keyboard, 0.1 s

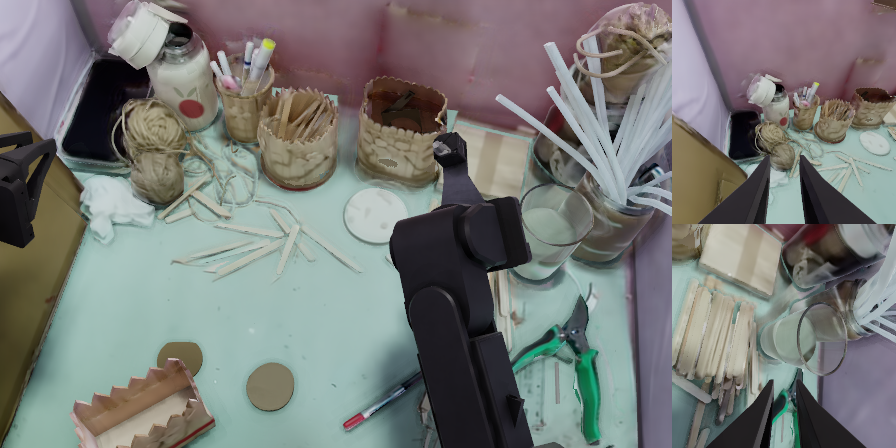R 177 678 368, 52 73 44, 83 -56 -6, 17. L -276 540 386, 32 35 88, 94 0 -34, 22. Camera 812, 0 87 49, 100 0 0

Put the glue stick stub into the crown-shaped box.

R> d10 f14 s23 i2 e1 j4 x1 L> z2
